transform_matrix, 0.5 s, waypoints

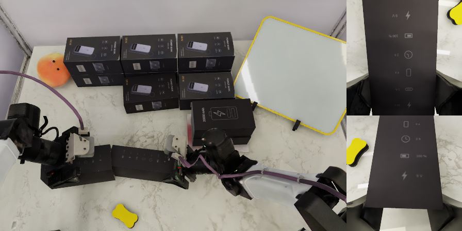R 222 25 77, 9 92 -37, 99 -10 -2, 58. L 219 270 115, 9 -55 -83, -98 -18 1, 74. Camera -14 -11 850, 46 2 -89, 1 -100 -2
right matrix: 0.060 0.995 0.086 0.222 0.369 -0.102 0.924 0.025 0.927 -0.024 -0.373 0.077; gripper: 0.058
left matrix: 0.160 -0.983 0.090 0.219 -0.817 -0.183 -0.547 0.270 0.554 0.014 -0.832 0.115; gripper: 0.074

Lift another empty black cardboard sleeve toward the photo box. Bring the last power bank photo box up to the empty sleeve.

right matrix: 0.047 0.996 0.080 0.222 0.355 -0.091 0.930 0.027 0.934 -0.015 -0.358 0.080; gripper: 0.045
left matrix: 0.159 -0.983 0.094 0.223 -0.791 -0.184 -0.583 0.263 0.591 0.018 -0.807 0.113; gripper: 0.073
